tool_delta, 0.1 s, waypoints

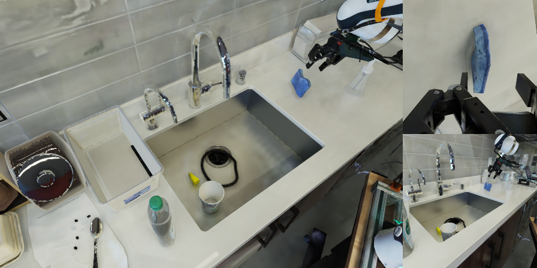R 453 633 848, -31 94 13, -94 -29 -15, 62. Camera 931, 0 78 62, 100 0 0

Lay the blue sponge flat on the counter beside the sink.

R504494493502497505499
